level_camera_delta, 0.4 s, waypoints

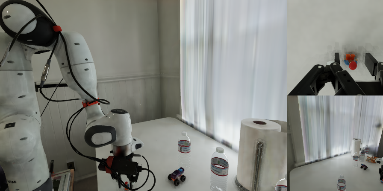R -107 501 531, 0 100 -1, -98 0 22, 48. Camera 523, -1 19 98, 100 6 0

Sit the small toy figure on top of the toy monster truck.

R503506505500501501499
